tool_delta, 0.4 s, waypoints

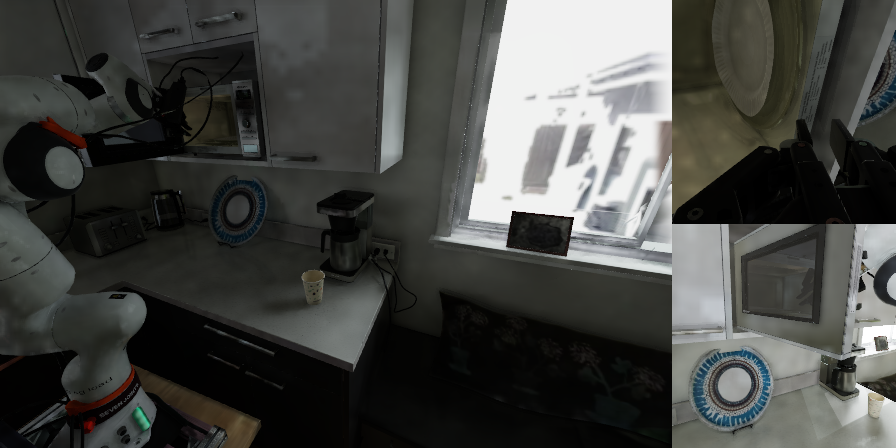R -576 17 1065, 12 52 85, -9 86 -51, 22. Camera 644, -1 36 93, 100 2 0

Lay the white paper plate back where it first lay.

R519475553498509503500
